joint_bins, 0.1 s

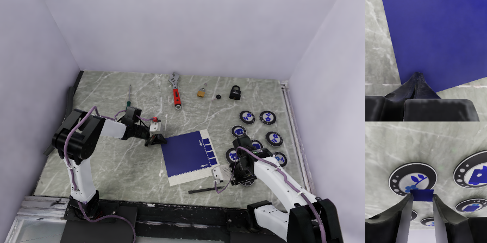R joints 18 66 33 -51 0 -91, 180 -283 47, 11 4 -99, 94 32 12, 28. L joints -18 114 50 10 60 50, 319 61 20, 2 -92 -40, -100 -2 0, 0. Camera -133 -42 920, 53 3 -85, 6 -100 1

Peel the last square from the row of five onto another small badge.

128 128 128 128 128 128 0 128 128 127 129 128 128 0
